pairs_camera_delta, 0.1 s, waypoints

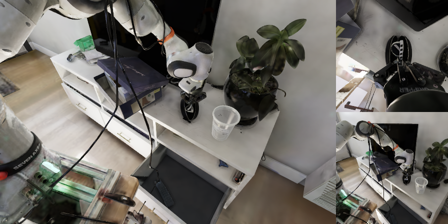R 123 -45 921, -2 55 84, 100 3 1, 8. Camera 1203, 0 -69 -72

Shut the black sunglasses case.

position x=+6 y=+3 z=+1 rotation rx=-0.5 ry=+1.7 rz=-1.6 grip=-8
